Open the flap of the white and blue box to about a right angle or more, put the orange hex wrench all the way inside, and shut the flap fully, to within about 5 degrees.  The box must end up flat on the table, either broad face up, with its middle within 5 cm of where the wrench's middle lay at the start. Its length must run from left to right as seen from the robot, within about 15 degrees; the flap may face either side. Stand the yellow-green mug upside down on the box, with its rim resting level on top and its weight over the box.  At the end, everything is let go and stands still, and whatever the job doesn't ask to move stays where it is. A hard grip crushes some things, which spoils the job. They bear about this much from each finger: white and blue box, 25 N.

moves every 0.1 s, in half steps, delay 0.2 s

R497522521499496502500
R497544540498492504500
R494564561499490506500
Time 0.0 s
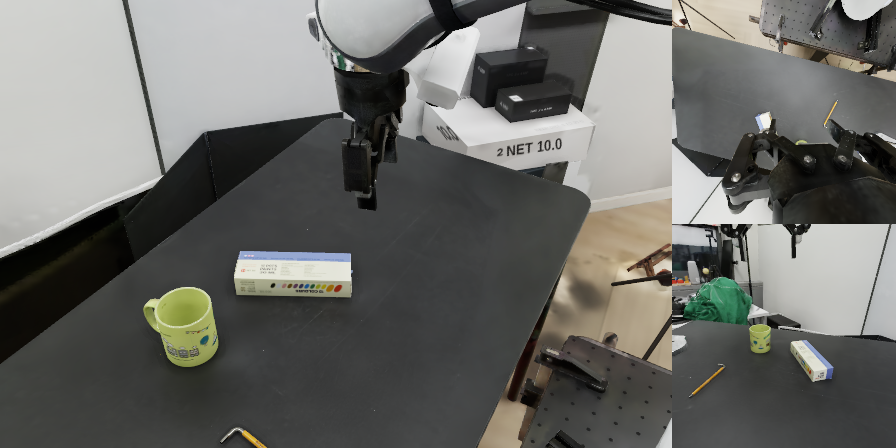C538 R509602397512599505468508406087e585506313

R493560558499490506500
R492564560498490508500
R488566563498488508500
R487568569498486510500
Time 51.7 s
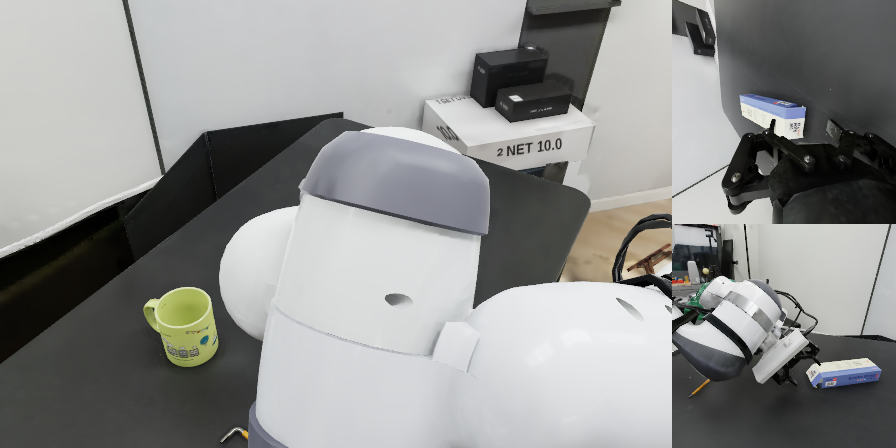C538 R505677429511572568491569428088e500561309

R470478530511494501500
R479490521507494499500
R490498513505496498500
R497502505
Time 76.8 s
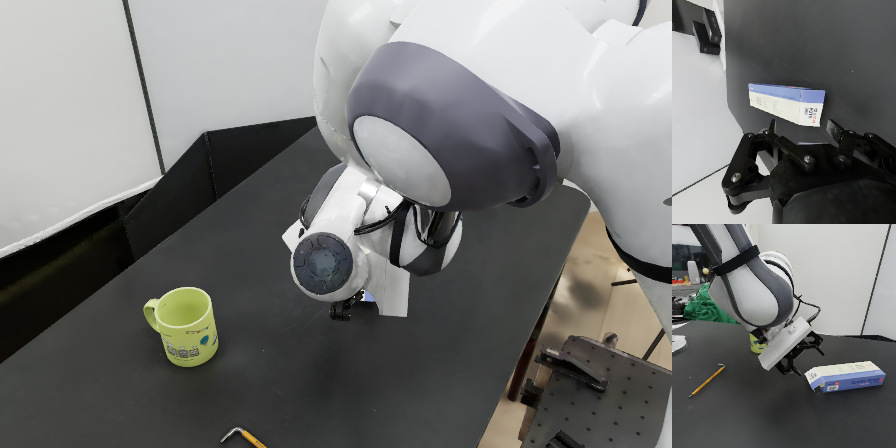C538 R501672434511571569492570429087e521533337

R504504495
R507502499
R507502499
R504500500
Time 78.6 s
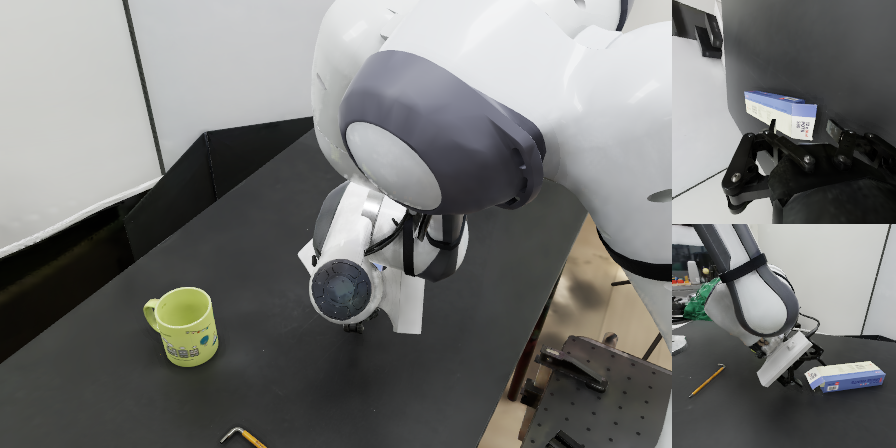C538 R507677433512569571491572432087e520535339

R491518524505500503500
R491516520505500503500
R490514517505500503500
R489512515
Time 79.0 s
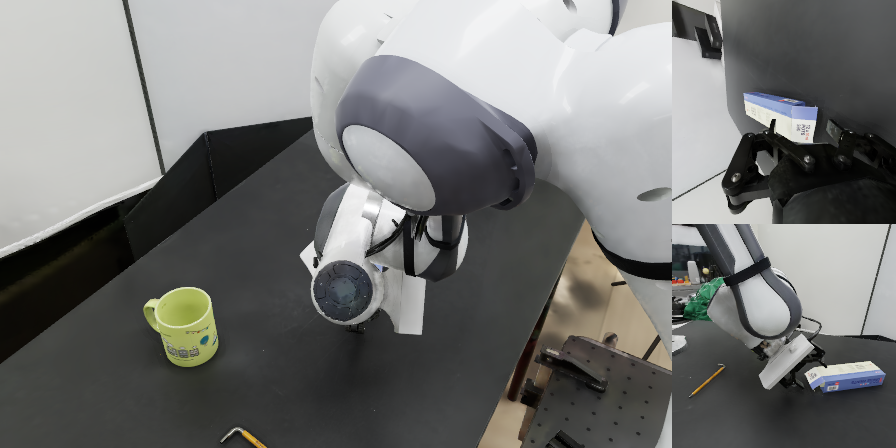C538 R508679434512569572491573432087e520536340

R491510515
R491510515
R491510514
R494508508
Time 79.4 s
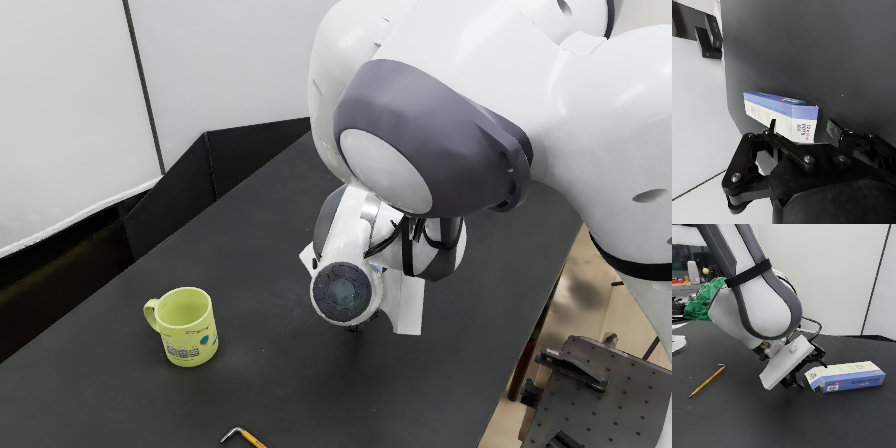C538 R507679434512568572490573432087e519537340

R497506505
R500500500
hold
hold
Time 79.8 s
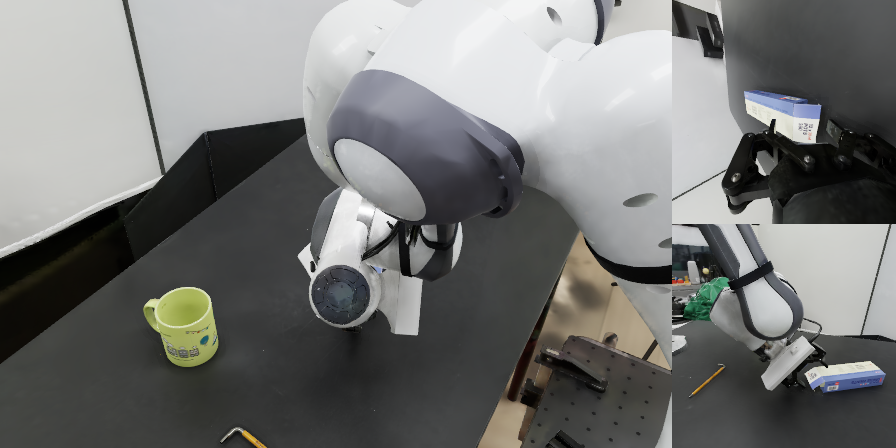C538 R507679436511567573490574433088e518538341

hold
R502502501
R502504505496500500500
R503504512
R505504518
R505506522
R505506522
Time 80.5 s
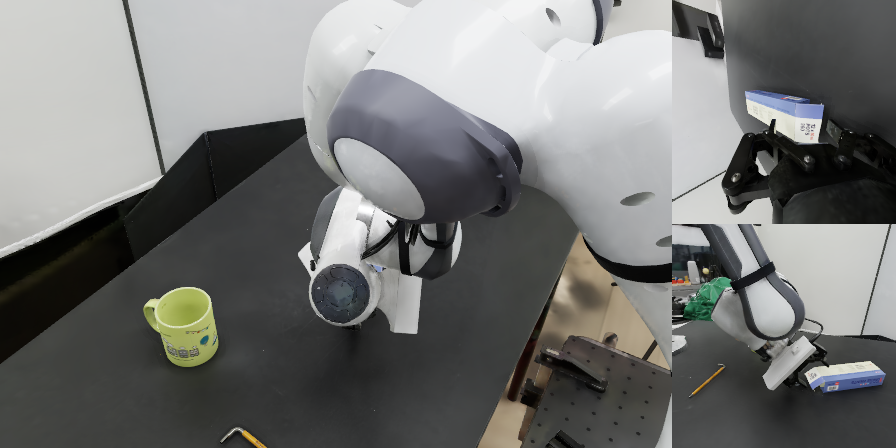C538 R507679437511567573489574434088e518538342

R502506519
R501506516494498499500
R498506508494498499500
R497504501494498499500
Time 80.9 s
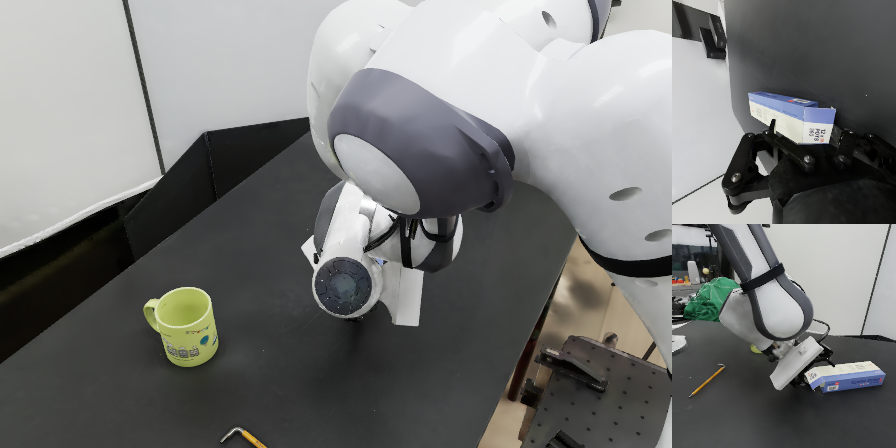C538 R508679441512566574489575435088e519539344

R497502496494498499500
R498498495494498499500
R498492495494498499500
R497486496494498499500
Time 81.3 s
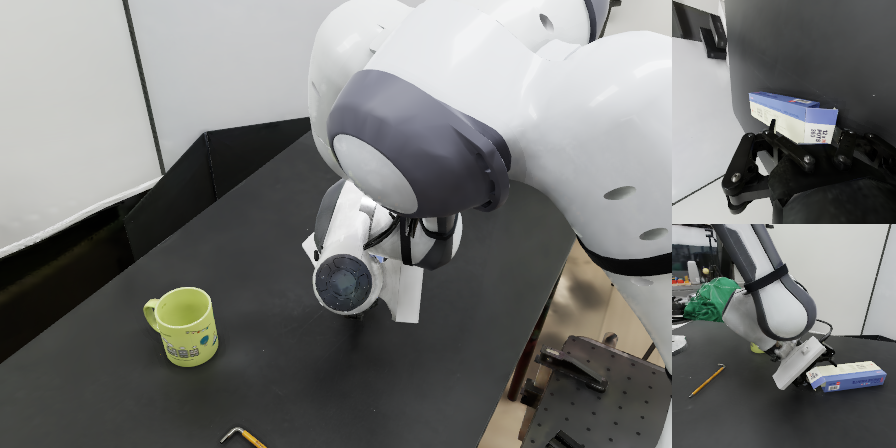C538 R508679442512566574489575435088e519540345

R497476496494498499500
R499466497492498498500
R501456498492498498500
R503446499493498501500
R503440499493500501500
R504440497493500501500
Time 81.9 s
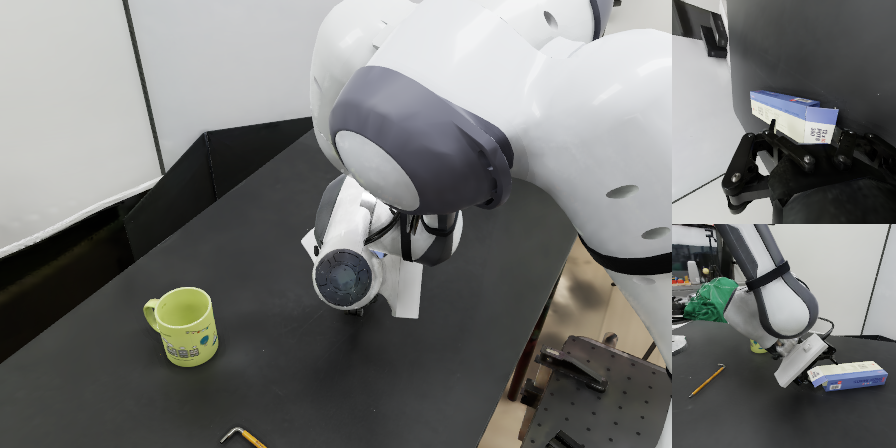C538 R507677444511566574490575435088e519539344

R506440496492500498500
R509440495492500498500
R510446493492502498500
R511450490491502500500
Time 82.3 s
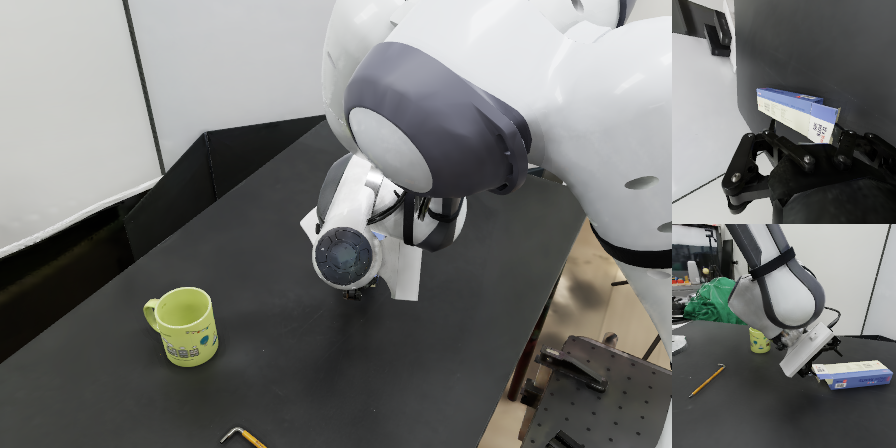C538 R507670447511566575490575435088e522535344

R509464480491500500500
R506474472491500500500
R503486451491500500500
R500494438493500501500
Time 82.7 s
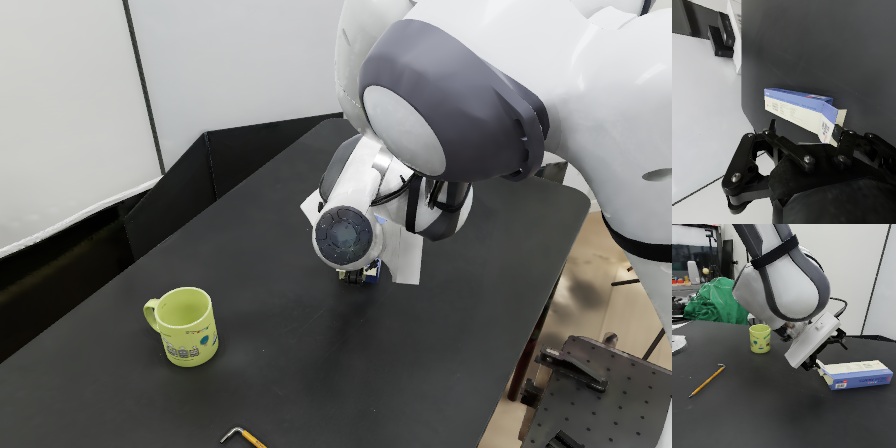C538 R507666449511566574490575435088e524533344

R499494436494500499500
R498488437
R501480445
R503474451
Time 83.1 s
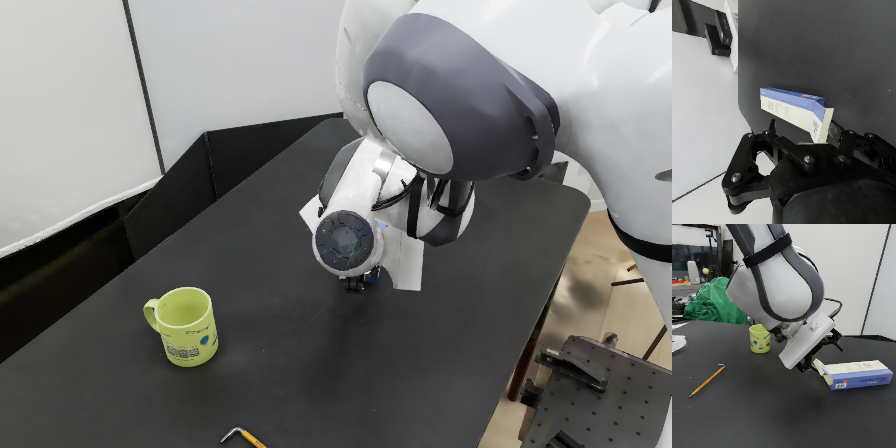C538 R507667445510567573491574433088e525532342

R505472456
R506472459
R508472460
R510474460
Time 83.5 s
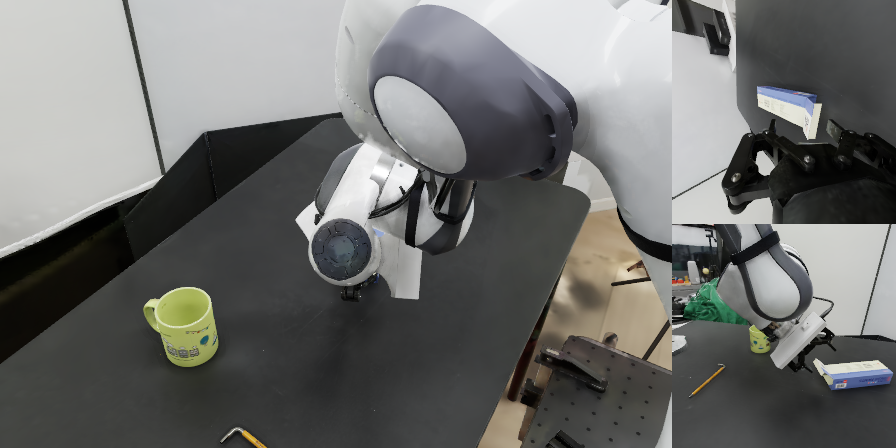C538 R505667440510568573491574433088e526530340

R511474463
R511476468
R510478474
R511480476
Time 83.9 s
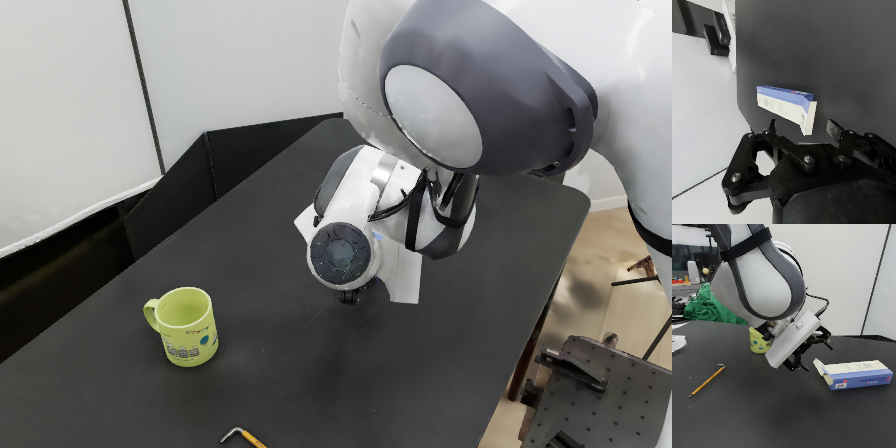C538 R505666437510568573490574433088e527528339

R512482479
R512482479
R511482481
R510482483
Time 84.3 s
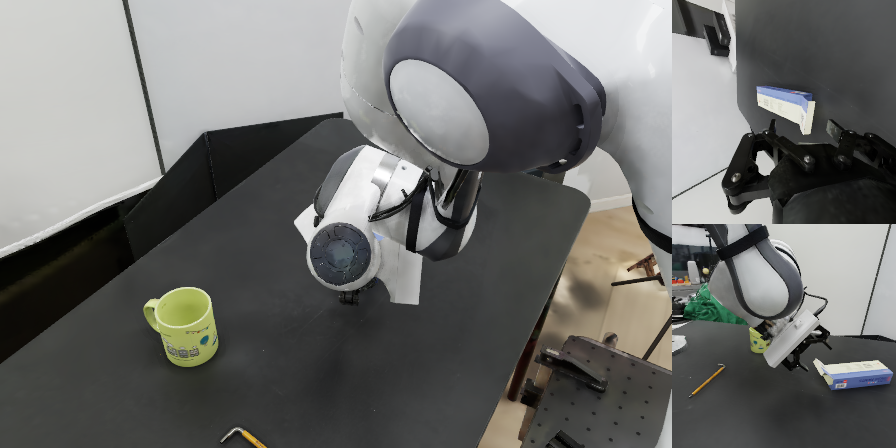C538 R505665437510568573490574433088e527527338

R508486488
R505492494
R503498499
hold
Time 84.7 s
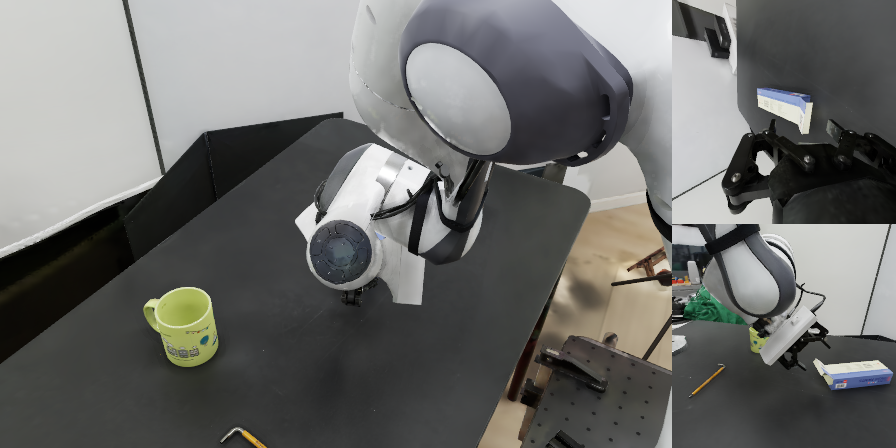C538 R506663434511568572490573433088e529525337

R498502504
R497504505
R496504505
R496504503
R496504503
R496504503
R496504503
R496504503
R494496489493488492460
R492488474488474483460
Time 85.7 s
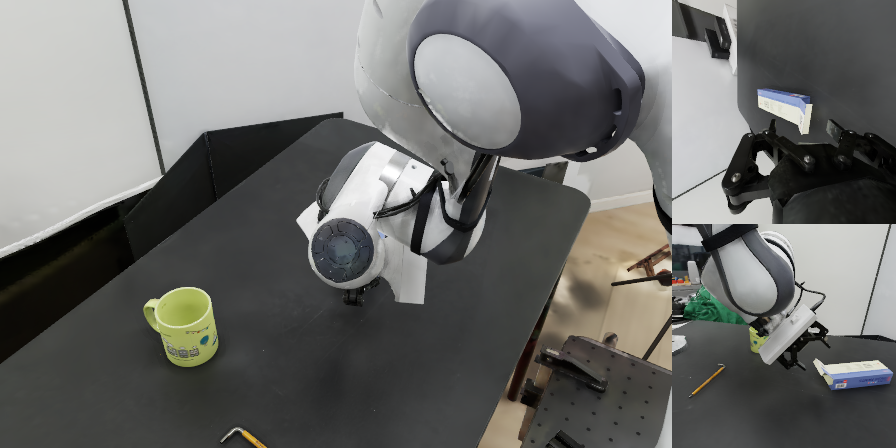C538 R507663434511568572490573432088e530524336

R488488455482464476460
R488490437478458476464
R490492422476456476473
R493494415475454477482
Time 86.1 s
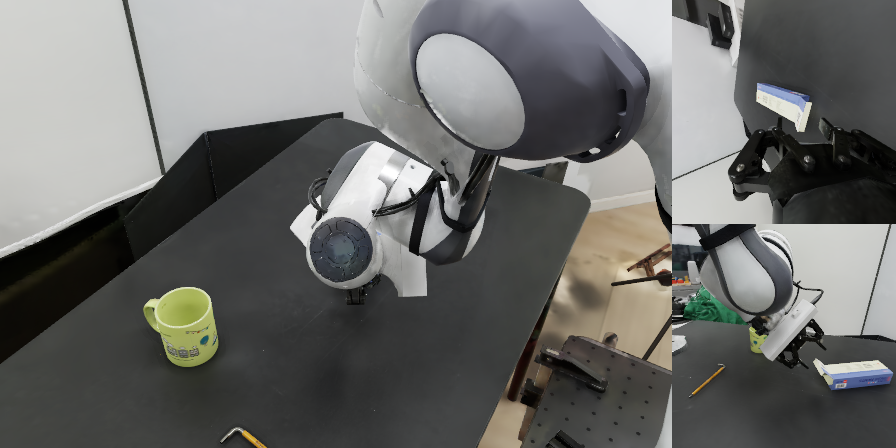C538 R505662432510570571506571430062e531524336

R494496413477454478491
R495496412477452478500
R494496413479450479500
R494494413481448480500
